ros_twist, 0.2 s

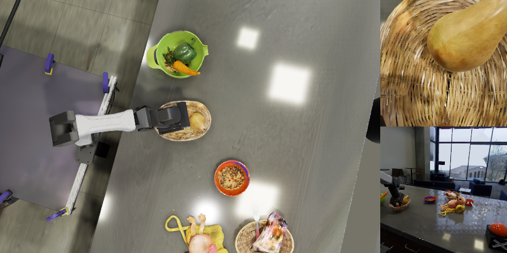R 311 135 38, 43 18 -88, 40 -92 0, 38. Camera 428 7 1439, -2 9 -100, 98 22 0

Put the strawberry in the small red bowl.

twist: {linear: {x: 0.015, y: -0.005, z: 0.094}, angular: {x: 0.07, y: -0.11, z: -0.01}}
gripper: {position: 0.024}
